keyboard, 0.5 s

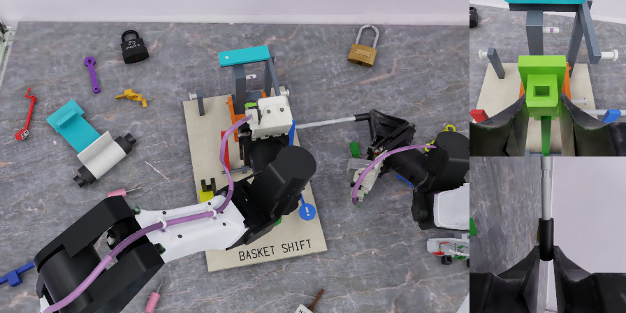R 262 795 450, -63 23 74, -4 -96 26, 14. L 31 726 408, -17 13 98, 98 -1 17, 28. Camera 868, -1 91 42, 100 1 0

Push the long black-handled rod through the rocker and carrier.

R> x14 L> f6 x28
